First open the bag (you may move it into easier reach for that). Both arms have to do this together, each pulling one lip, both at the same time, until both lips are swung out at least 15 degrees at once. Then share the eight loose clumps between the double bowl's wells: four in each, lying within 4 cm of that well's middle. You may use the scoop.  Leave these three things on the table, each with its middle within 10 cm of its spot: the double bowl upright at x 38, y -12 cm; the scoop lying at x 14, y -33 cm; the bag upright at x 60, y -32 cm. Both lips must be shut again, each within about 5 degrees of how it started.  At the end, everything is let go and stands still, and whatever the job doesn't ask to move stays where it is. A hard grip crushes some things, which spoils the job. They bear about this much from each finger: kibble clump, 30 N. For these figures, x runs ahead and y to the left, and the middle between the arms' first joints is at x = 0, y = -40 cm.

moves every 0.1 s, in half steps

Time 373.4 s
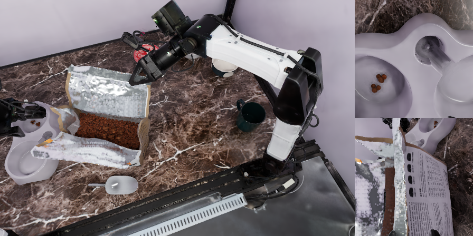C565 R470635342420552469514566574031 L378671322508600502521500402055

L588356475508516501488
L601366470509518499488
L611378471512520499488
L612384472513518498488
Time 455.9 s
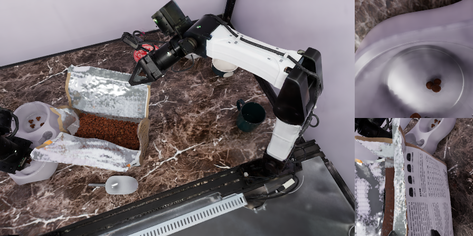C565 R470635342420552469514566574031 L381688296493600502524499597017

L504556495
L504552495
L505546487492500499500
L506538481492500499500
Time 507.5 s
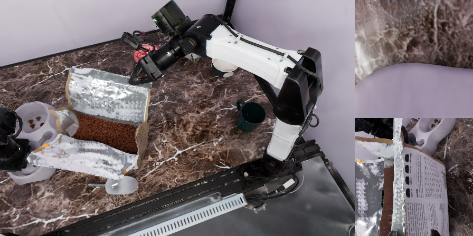C565 R470634342420552469514566574031 L371697298480598498496502600025

L500500500502500499495
L502498503502502499495
L501498502500502500495
L501498502500502500495
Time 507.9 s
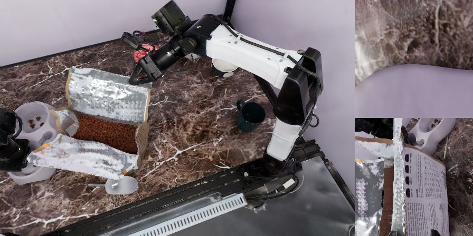C565 R470634342420552469514566574031 L371697298480598498496501600019

L501498502500502500495
L503498500500502500495
L501498502500502500495
L501498502500500500495
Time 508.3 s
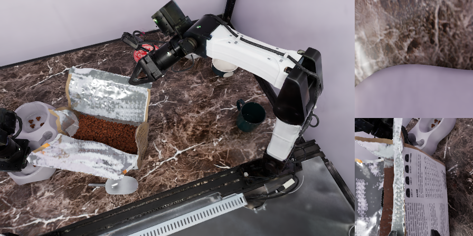C565 R470634342420552469514566574031 L371697298480598498496502600017

L500498500500500500495
L501498502500500500508
hold
hold
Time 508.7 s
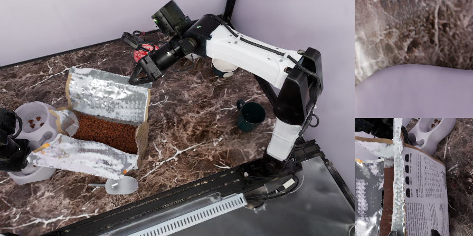C565 R470634342420552469514566574031 L371697298480598498496502600017

hold
L508496501
L514494502
L522496504
L528500505
L525498504
L516498501
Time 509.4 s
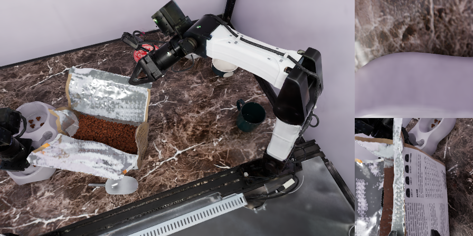C565 R470635342420552469514566574031 L374697298480598498498501600017

L509498499499496498514
L507498500499496498511
L507498500499498498507
L507498500
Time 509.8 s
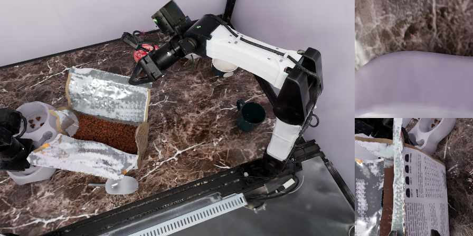C565 R470635342420552469514566574031 L374697298480598498497502600028

L507498500
L507498503
L511468505
L512438506
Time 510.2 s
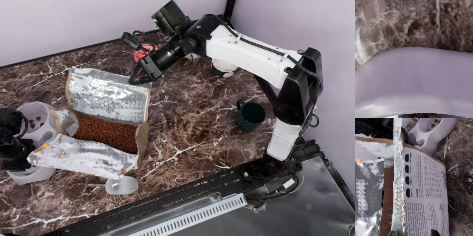C565 R470635342420552469514566574031 L375696298481598496496503600028

L514410510
L515394507
L516388498
L515392490
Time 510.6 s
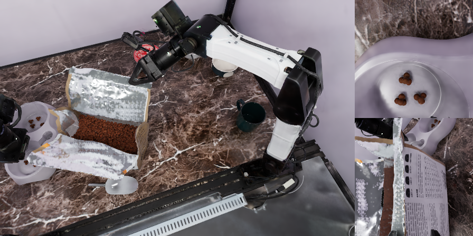C565 R470635342420552469514566574031 L377681302480598500497500600028

L511420485
L509444481
L506470481
L504484485
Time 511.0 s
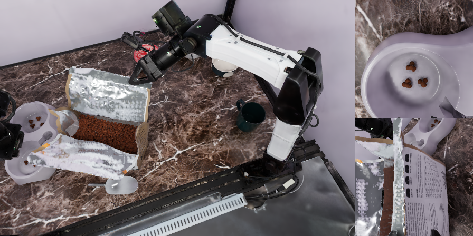C565 R470635342420552469514566574031 L378673300481598497496503600028

L501486494
L500488500
L500488503
L501488504
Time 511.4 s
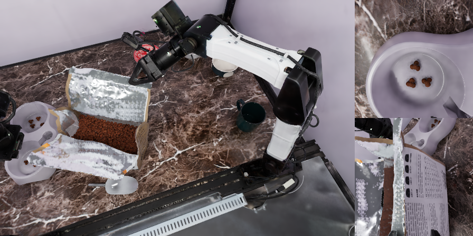C565 R470635342420552469514566574031 L379673299481598495496504600028

L501488504
L500490503
L500494503
hold
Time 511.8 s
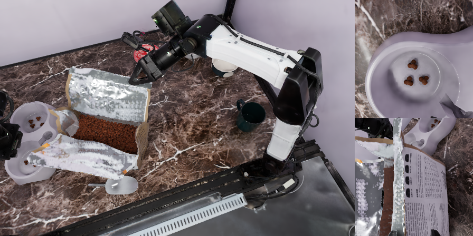C565 R470635342420552469514566574031 L379671300481598498496502600028

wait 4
L517484503503502498500
L535464507505506497500
L562442515508512494500
L581428518513514494500
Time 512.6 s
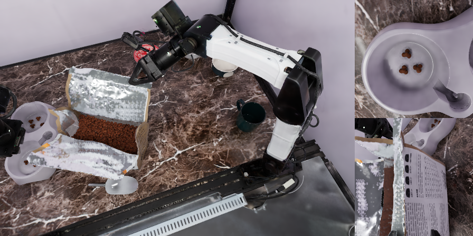C565 R470635342420552469514566574031 L384666303482598502502498600028

L585410513513512491500
L583396507511510492500
L579390505510508490500
L583392503510508490500
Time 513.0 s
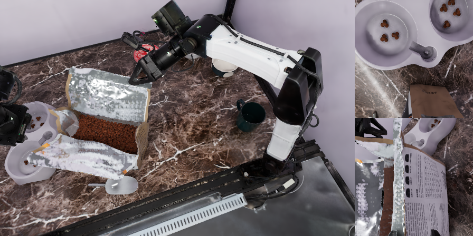C565 R470635342420552469514566574031 L398648308487598515510486599028

L594414502508510487500
L605434507507512485500
L601460512504512485500
L594474515504510488500
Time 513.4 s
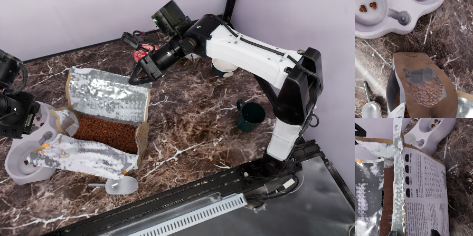C565 R470635342420552469514566574031 L414634309497597525517476596028

L586480518505508489500
L559490515503504493500
L562494515503504490500
L568500513501504492500
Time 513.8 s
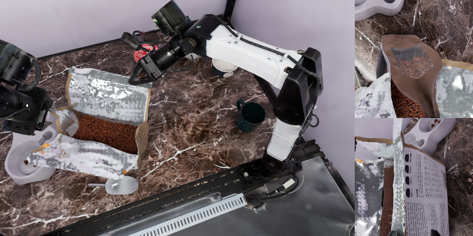C565 R470635342420552469514566574031 L424630311502596529520471594028

L584496514503506490500
L597504512502506489500
L598514507499502491500
L596522504497500492500
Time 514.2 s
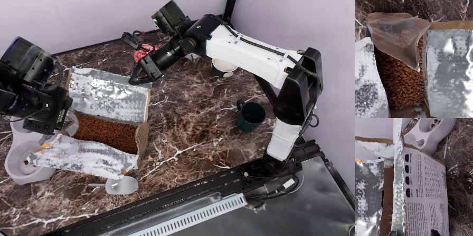C565 R470635342420552469514566574031 L438628311508595530524469592028

L596534501494500495500
L592546499490498497500
L583550500489498498500
L574564501487496502500
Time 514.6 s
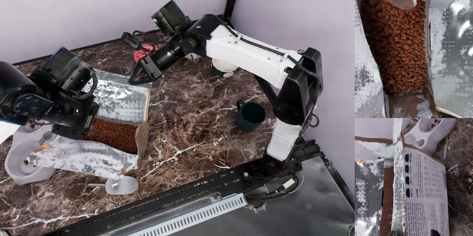C565 R470635342420552469514566574031 L451633309510596526526473593028

L566576500485496506500
L558582499481496508500
L543564502487496506500
L531562505487496506500
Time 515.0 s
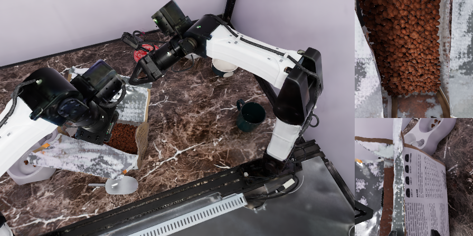C565 R470635342420552469514566574031 L458643307505598517526482595028

L522554507490496507500
L520556508489498508500
L519560506487498509500
L518554505489498508500
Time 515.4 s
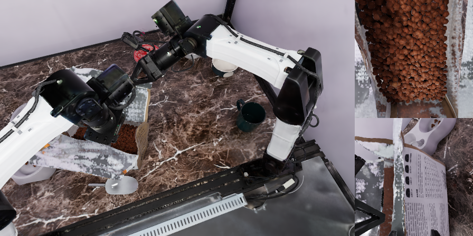C565 R470635342420552469514566574031 L460649308502599513526487596028

L514542502490498507500
L510534500492500506500
L508532501492500506500
L504536499490500507500
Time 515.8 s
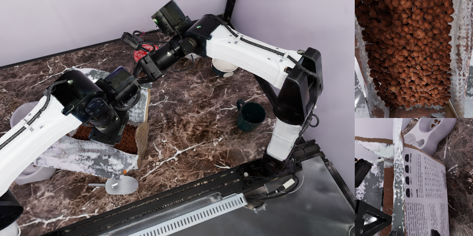C565 R470635342420552469514566574031 L461652308500599511526490596028

L503538500490500507500
L502538499491500509500
L502532499493500507500
L502528499493500505500
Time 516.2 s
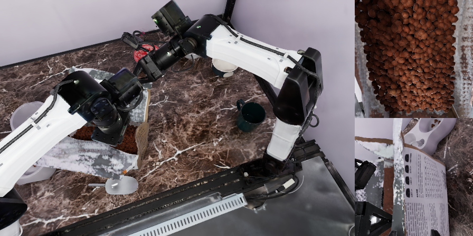C565 R470635342420552469514566574031 L461654308499600509526492596028

L502524499493500505500
L502524499493500505500
L502524499493500505500
L502522499495500506500
L502518499
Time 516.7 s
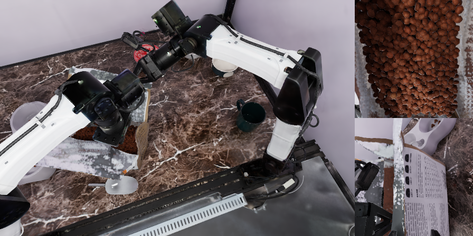C565 R470635342420552469514566574031 L461656308497600507526494596028

L500510500
hold
hold
hold
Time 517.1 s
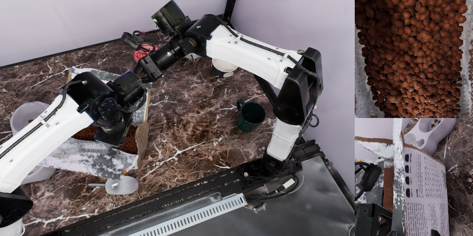C565 R470635342420552469514566574031 L461657308496600506526496596028

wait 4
L493506493490496492500
L484512484481494487500
L478520479471490479500
L473524475466488475500
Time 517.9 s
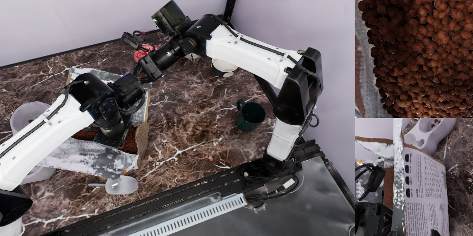C565 R470635342420552469514566574031 L460661306498600496523505597028

L480514482469486473500
L492504486473490472500
L500500486479494473500
L503504483483498480500
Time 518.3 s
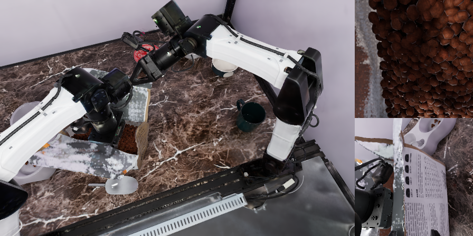C565 R470635342420552469514566574031 L457663305507598484517515597027

L500510486485500486500
L498508484487500492500
L496510483488502494500
L495516482487500495500
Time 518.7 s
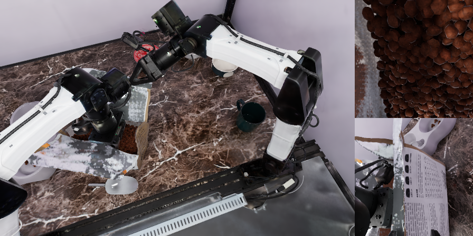C565 R470635342420552469514566574031 L458664305510598482517516597027

L495516482488500496500
L493514483488500496500
L491510484489500498500
L490508482489500498500
L491508484489500498500
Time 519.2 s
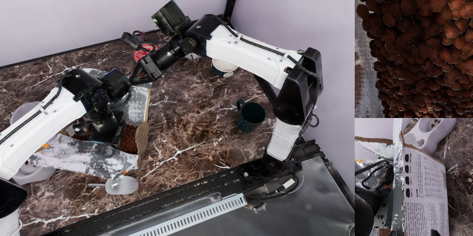C565 R470635342420552469514566574031 L458665305511598482517516597027

L491510484489500498500
L490508482489500498500
L491504484490502500500
L492498486494502502500
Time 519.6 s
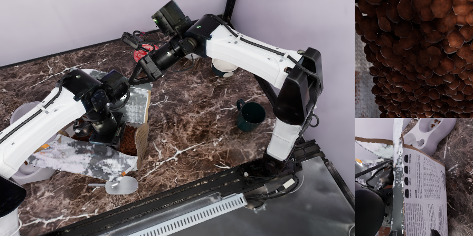C565 R470635342420552469514566574031 L458667304513597478517519597027

L495496489
L493496490
L493496490
L493496490
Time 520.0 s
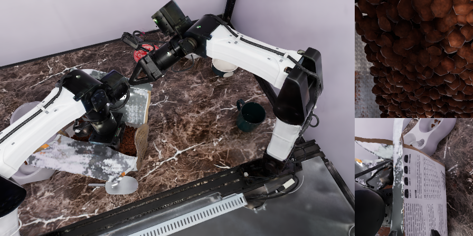C565 R470635342420552469514566574031 L458666304513597478518520596027

L494496492
L494496492
L494496492
L494496492
L494496492
L494496492
L494496492
L494498492
L494498492
L494498492
L494498492
L494498492
L495498493
L495498493
L497498495
L497498495
L497498495
L497498495
L497498495
L497498495
L497498495
L497498492494502499495
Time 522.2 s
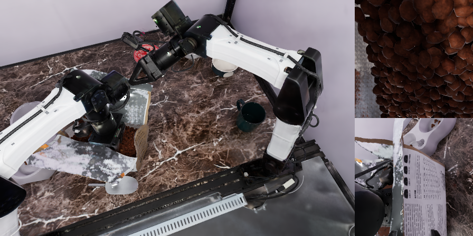C565 R470635342420552469514566574031 L458666304512597478518520596026

L498498490492506496495
L499498488490508492495
L500500490489510488500
L501500492490508490500
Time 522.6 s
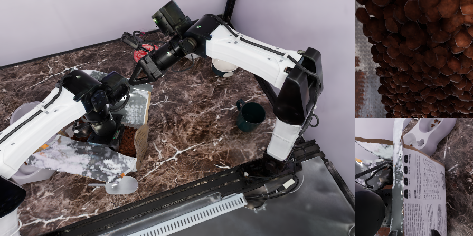C565 R470635342420552469514566574031 L458666302513596475521522595021

L500500493491504491500
L504502495491502494500
L510504493492500496500
L510504493492500496500
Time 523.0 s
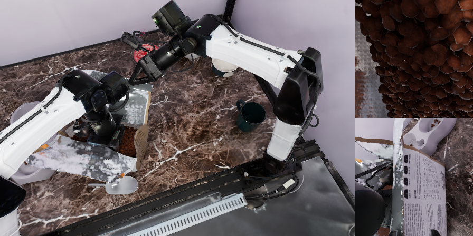C565 R470635342420552469514566574031 L458666302513596475523522595021

L516504491492498496500
L520504491492500496500
L523504491492500496500
L523504491492500496500
L521504492492498496500
L518506495492498496500
L517508496492498496500
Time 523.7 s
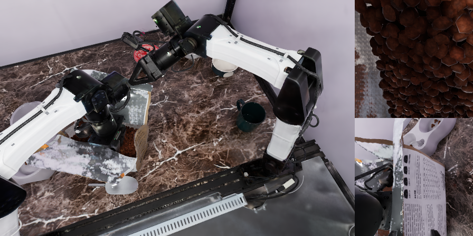C565 R470635342420552469514566574031 L459665301514596474524522595021

L515508494493498497500
L510510498
L506510501
L501508502
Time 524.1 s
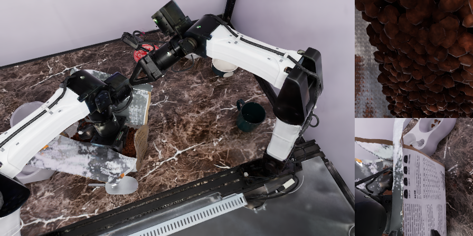C565 R470635342420552469514566574031 L461666301516595472523524594021

L500504503
L498502504
L498502504
L498502504
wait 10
L500504503
L500508503
L500508503502500499495
L500508503502500499495
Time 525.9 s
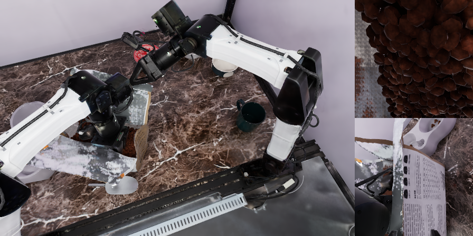C565 R470635342420552469514566574031 L461667300515594471523525594018

L501506504502500499495
L503504508503500498495
L503504508503500498495
L503504508503500498495
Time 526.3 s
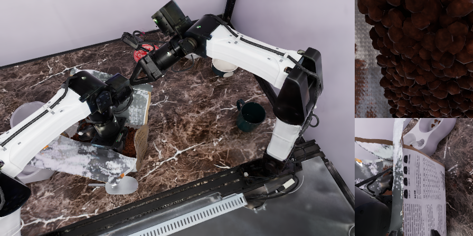C565 R470635342420552469514566574031 L460667300515594470523526594016

L503504508503500498508
L504504509
L504504509
L504504509
L505504507
L503504508
L505504507
L503504508
L504496512510502500500
L506490515518504502500
L507482524529506506500
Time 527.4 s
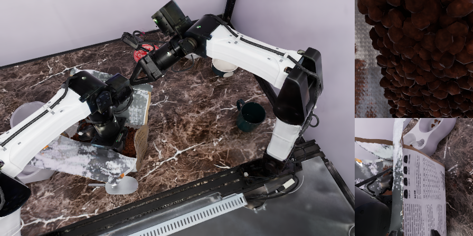C565 R470635342420552469514566574031 L460667300514595471523526594016

L507476531540510511500
L507466537550510516500
L507458544558510516500
L507448544551506506500
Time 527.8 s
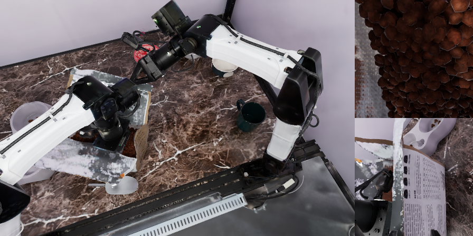C565 R470635342420552469514566574031 L460666301502599483528516595016

L507438541542502497500
L508410539538498485500
L508384536538498478500
L497350537544498469500
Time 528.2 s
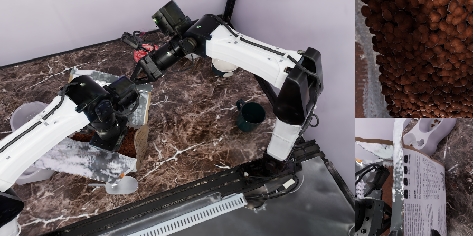C565 R470635342420552469514566574031 L459660303502600493529506596016

L482326537548498464500
L480358531541498471500
L457370536539502475500
L440386540538506481500
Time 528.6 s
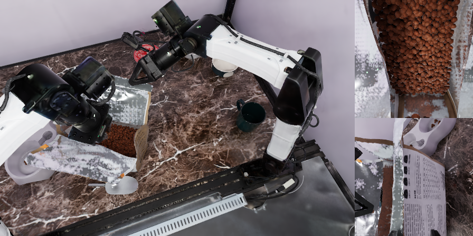C565 R470635342420552469514566574031 L454643305512599507527490596016

L424404541538512488500
L414410541537516491500
L415422533538520495500
L416444527533526501500
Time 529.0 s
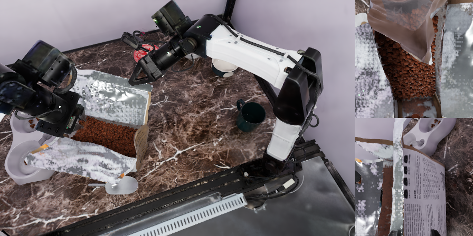C565 R470635342420552469514566574031 L440634308514598516529480594016

L415462525529530506500
L429468528526530506500
L433478523523536508500
L435486519521544509500
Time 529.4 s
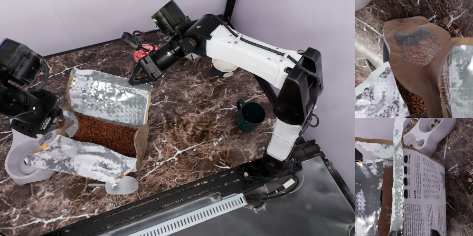C565 R470635342420552469514566574031 L427635308511598516541481589016

L432498511516552513500
L432502511515556514500
L432502511515558514500
L434506510514560517500
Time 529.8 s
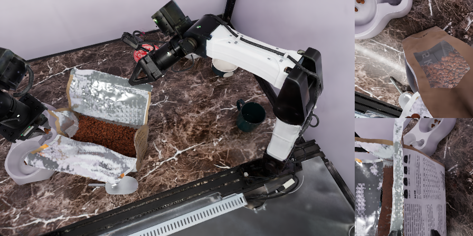C565 R470635342420552469514566574031 L415640305506599509561489579016

L433506508514562517500
L432506511515562518500
L432516514519562516500
L432526518522562514500
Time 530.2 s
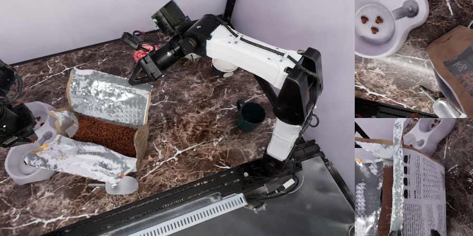C565 R470635342420552469514566574031 L405646300500600502579499561016

L452516526524548510500
L459520536529546506500
L462528544535546505500
L462536539534542503500
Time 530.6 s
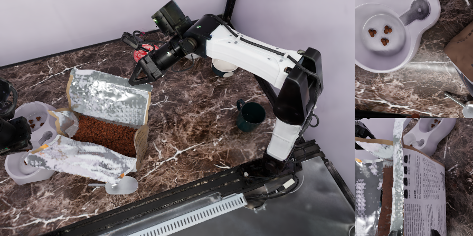C565 R470635342420552469514566574031 L398655297498600501590501544016

L457540543537542503500
L458540552538544502500
L461540552538544502500
L459542553538546502500
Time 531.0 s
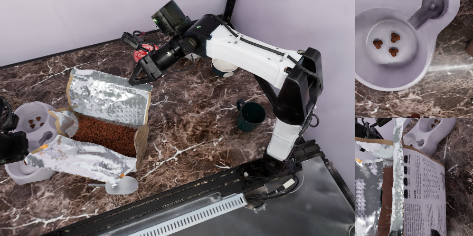C565 R470635342420552469514566574031 L391666294498600503596501529016

L457542557541548503500
L462538556541546503500
L464530560540542501500
L471520562540538501500
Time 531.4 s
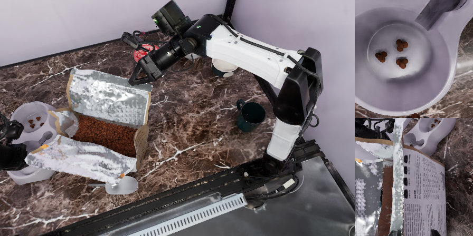C565 R470635342420552469514566574031 L385677292500600506599499512016

L474510564538534502500
L478504562537530503500
L479498561536526502500
L483492559534520503500
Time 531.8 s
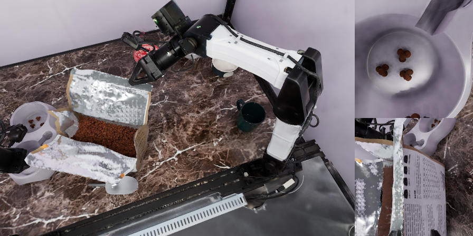C565 R470635342420552469514566574031 L382682292501599510600499501016

L483490556531516503500
L486488556531516503500
L485488555528514502500
L484490553528514502500
